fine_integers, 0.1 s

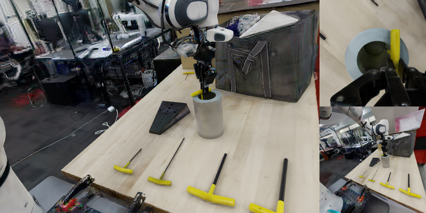R 628 -153 168, -7 7 -99, 72 69 0, 12. Camera -35 -409 505, 72 51 -47, 47 -86 -20
62756,-15303,16806,-11959,-28042,-634,1197

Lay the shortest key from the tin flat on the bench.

62516,-15474,20689,-11964,-27952,-575,15
